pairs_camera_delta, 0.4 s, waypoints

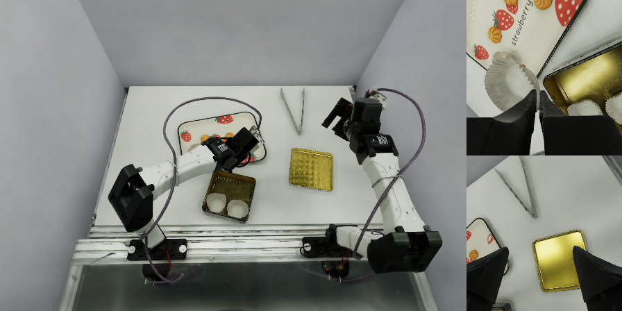R 353 -102 859, 17 -43 89, 87 48 6, 83. L -28 16 919, 5 -8 100, 64 76 3, 2. Camera 952, 0 -50 -86

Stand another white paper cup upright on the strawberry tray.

R: position x=+0 y=+0 z=+0 rotation rx=+0.1 ry=+0.0 rz=+0.0 | L: position x=+6 y=-27 z=+71 rotation rx=-2.0 ry=+0.4 rz=+2.6 grip=-2
